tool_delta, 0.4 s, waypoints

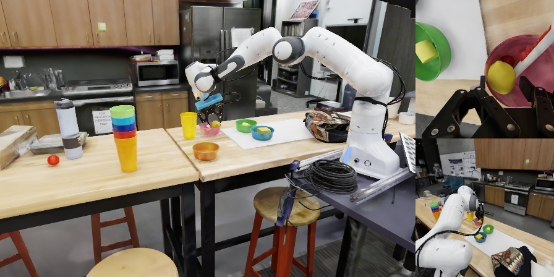R 34 459 1449, 35 93 12, -92 37 -15, 58. Camera 510, 0 35 94, 100 1 0

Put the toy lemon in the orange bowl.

R502498497500500500501
